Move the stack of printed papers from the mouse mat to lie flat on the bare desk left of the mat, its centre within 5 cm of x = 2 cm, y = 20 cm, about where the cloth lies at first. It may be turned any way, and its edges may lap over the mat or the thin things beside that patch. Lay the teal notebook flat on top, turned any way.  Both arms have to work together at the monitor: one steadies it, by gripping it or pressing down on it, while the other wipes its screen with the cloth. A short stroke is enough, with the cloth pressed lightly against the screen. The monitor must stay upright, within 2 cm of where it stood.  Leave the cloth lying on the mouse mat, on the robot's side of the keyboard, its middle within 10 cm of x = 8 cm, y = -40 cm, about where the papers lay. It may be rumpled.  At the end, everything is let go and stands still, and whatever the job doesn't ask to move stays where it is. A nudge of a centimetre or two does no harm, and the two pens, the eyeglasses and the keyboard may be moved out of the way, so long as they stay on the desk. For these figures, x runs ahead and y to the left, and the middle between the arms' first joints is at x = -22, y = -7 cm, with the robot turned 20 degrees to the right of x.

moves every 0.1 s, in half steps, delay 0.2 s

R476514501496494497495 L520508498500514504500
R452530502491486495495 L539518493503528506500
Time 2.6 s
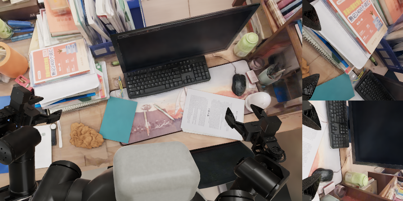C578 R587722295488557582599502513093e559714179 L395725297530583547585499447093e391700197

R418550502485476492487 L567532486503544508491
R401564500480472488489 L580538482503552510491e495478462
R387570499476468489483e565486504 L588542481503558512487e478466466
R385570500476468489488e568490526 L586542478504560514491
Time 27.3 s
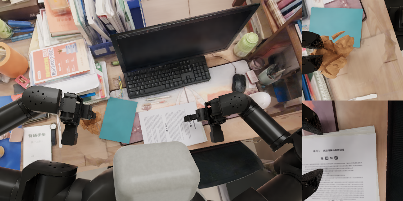C578 R549778285477597497404477486075e607676236 L428744284500600500401500513009e364651243

R544486497
R563482505
R569480508
R569480508
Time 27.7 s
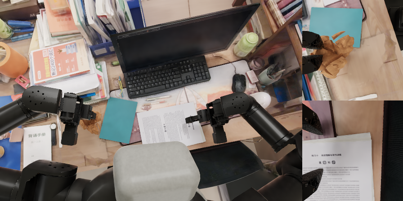C578 R552777283476597495404476485075e609674235 L428744284500600500401500513009e364651243

R569480506
R569480506
R569480506
R567480508
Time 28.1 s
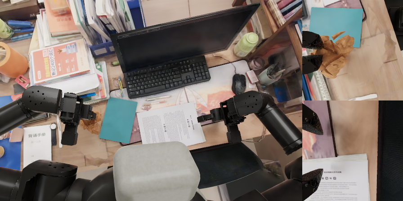C578 R568772283476597496404476485075e613669232 L428744284500600500401500513009e364651243

R567480508
R567480506
R569478506
R567478506
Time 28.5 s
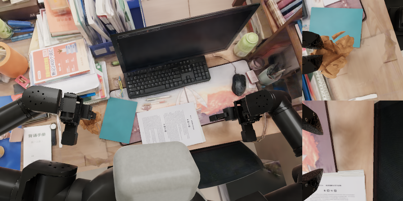C578 R579769284476597496404476485075e615665229 L428744284500600500401500513009e364651243

R567478506
R567480504
R569480504
R569482502
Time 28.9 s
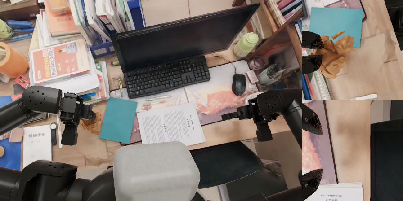C578 R593765285476597496404476485075e617661228 L428744284500600500401500513009e364651243

R544462511502512502500
R518444518502524504500
R477410541505542507500
R448386555507554507500
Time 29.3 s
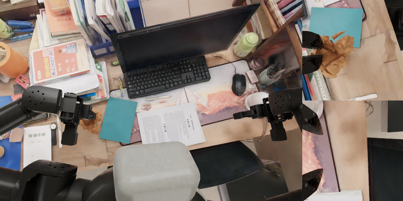C578 R603757286475597498404475492075e619657226 L428744284500600500401500513009e364651243

R433366562507562511500e518460464
R429350565507570511500e522454445
R423338562505578511495e522454433
R418336552502580514495e518460431
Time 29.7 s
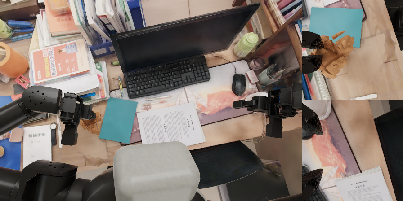C578 R595742295472595510406471516075e620654222 L428744284500600500401500513009e364651243

R414342543500576514494e513466442
R416358538502564514500
R421368544507556511500
R427374547509554509500
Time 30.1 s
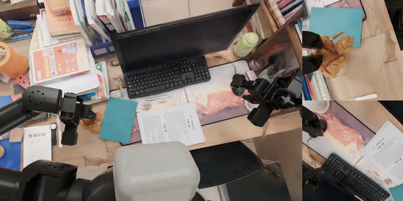C578 R581713307475593527429463560070e623647213 L428744284500600500401500513009e364651243

R428378551507550507500
R424382557507544507500
R430394573507536507500
R440408584507530505500e453500625
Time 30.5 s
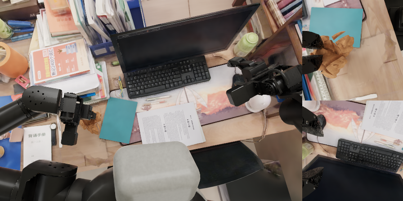C578 R567686319485590540465457583068e620644222 L428744284500600500401500513009e364651243

R454426602504520503500e440500622
R457442614502512504500
R471456624500508502500
R471462628
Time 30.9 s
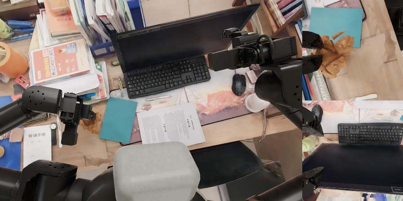C578 R557670339489588545479453586068e610642244 L428744284500600500401500513009e364651243

R482476601
R489482574
R499492538
R500498514
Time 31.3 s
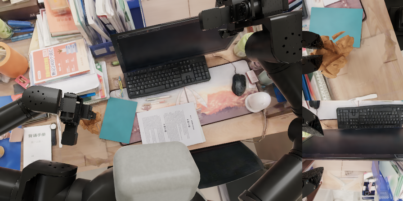C578 R553665358489588545480453586068e599638258 L428744284500600500401500513009e364651243

hold
hold
hold
hold
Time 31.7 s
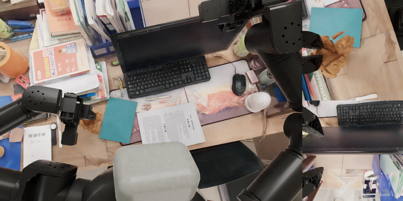C578 R553664361490588545480453586068e596638261 L428744284500600500401500513009e364649243

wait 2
R499514506500500500492 L522496512505492491492
R497530512500500500492 L541492525512484482492
R496542515500500500489 L563488539519476472492
R496544515500500500493 L580486547522468463492
R498542514498500500491 L584486546523466461492
R498542516498500500494 L586488544523468461492
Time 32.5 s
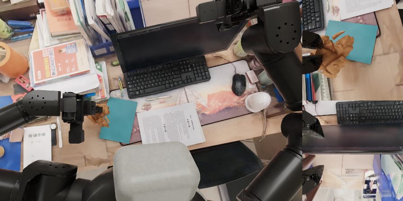C578 R552670364490588547480452586058e595640262 L441741294520597515402521496009e363646242

R498542516498500500491 L588488542521468459492
R498542514498500500493 L592488541521468457492
R499526508500502500472 L594488541521468459492
R500512502500502500475 L595490539521466457492
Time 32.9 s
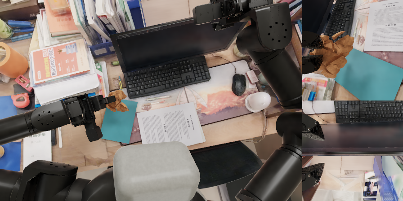C578 R551677368489588546480453586048e593642263 L458736307539582541416550481009e364651241

R500502500500500500460 L598488541521466455492
R500500500500500500470 L597492539521466455492
R500502498498500500482 L596492545521466455492e593678451
R500502498498500500483 L596496545521466455492e616668446
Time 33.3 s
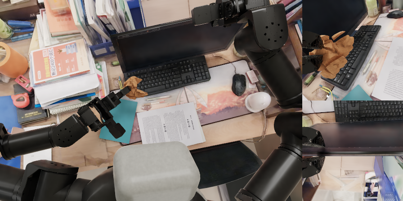C578 R551678368490588546480452586019e593643263 L474732317548562562437573475009e370673239

R500502498500500500483 L591494550521464455492
L593494549521466455492
L593492549521468457492
L589490552522466461492
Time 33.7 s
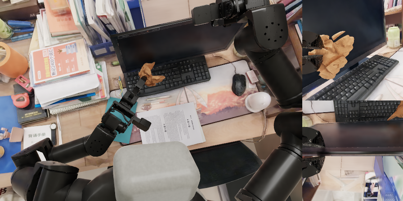C578 R551678368490588546480453586019e593643263 L495728330544530585474594480009e396706230

L558496545513478474492
L531502539505490487492
L499498544502496496492
L495494541
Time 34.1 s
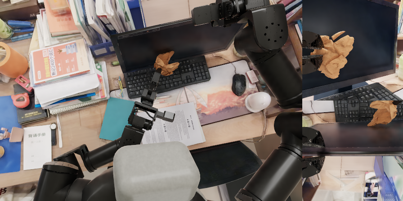C578 R551678368490588546480453586019e593643263 L507727338534513593494599488009e419717228

L490494533
L493498525
L492498515
L491494509
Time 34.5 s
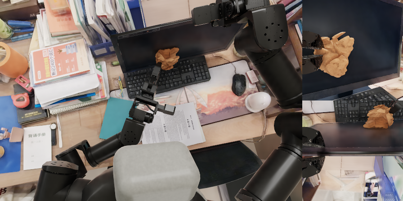C578 R551678368490588546480452586019e593643263 L507727344534513593496599487009e421717231

L493494507
L493494505
L495494505
L495496505
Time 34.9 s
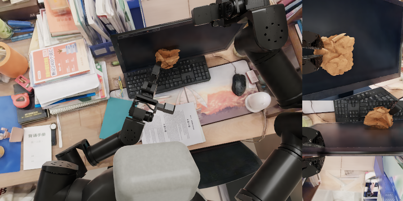C578 R551678368490588546480452586019e593643263 L507727345534513593496599487009e421717232

L495496505
L495496505
L496498502
hold
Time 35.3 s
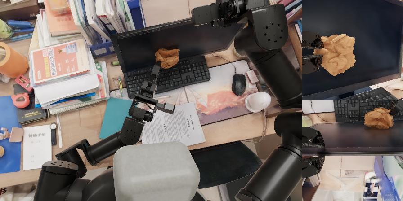C578 R551678368490588546480452586019e593643263 L506727345534513593496599488009e421717232

hold
hold
hold
hold
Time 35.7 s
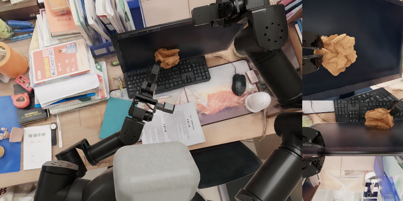C578 R551678368490588546480452586019e593643263 L506727346534513593496599488009e421717232

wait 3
L499500506
L498500514
L497492523
L491486527
L491462523
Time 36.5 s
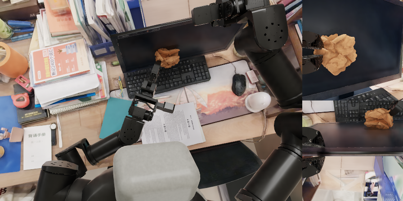C578 R551678368490588547480452586019e593643263 L506727346534513593496599487009e421717233

L492442517
L493426513
L492424513506496499492
R504502500 L492426513506496499492
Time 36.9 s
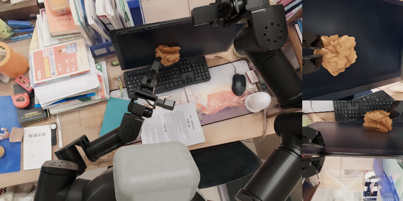C578 R551678368489588547480452586019e593643263 L506720349535515593495599486009e421716236

R504502500 L491426511e494490533
R504502500 L491424511e492488535
R504502500 L493424511
R506502499 L495440509
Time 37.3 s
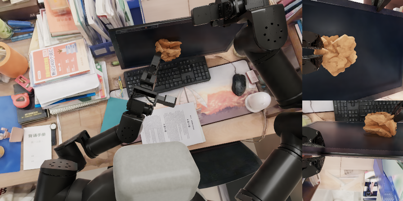C578 R551678368489588547480452585019e593643263 L506710349534515593495599486009e421715240

R506502499 L495456509
R506502499 L495478507
R506502499 L495492505
R506502499 L495500505
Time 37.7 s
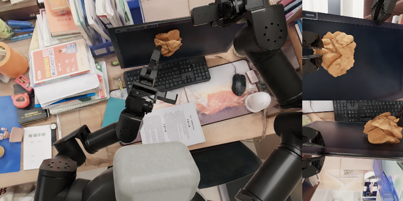C578 R550678368489588547480452585019e593643263 L506700350534513593496599488009e420714244

R506502499 L495500505
R506502499 L495500505
R506502499 L494500503
R506502499 L494502503
R506502499 L495502505
R506502499 L495502505
R506502499 L495502505
R506502499 L495502505
R506502499 L495502505
R506502499 L495502505
R506502499 L503502490
R506502499 L511502476
R506502499498502498514 L529506454
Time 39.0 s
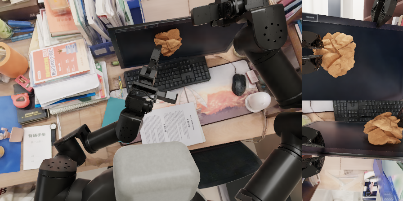C578 R550678368489588547480452585019e593643263 L506699350533512594496599489009e421714244

R506502499498502498510 L547512436
R506502501500500500536 L568544427489518505492
R502496504502500500530 L576570426483528512492
R503478496502500500522 L574592429478536519492
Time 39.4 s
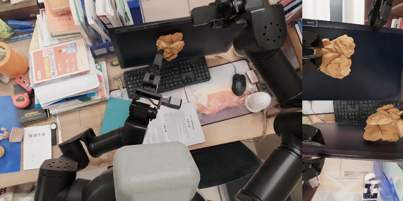C578 R551679368490589545480454586030e593643263 L510698343532512594495599489009e423715241

R501462490502500500508 L580604428476542521492
R502442482 L578606430477544523492
R503430475 L576604430479544523492
R507432471 L574606431479542523492
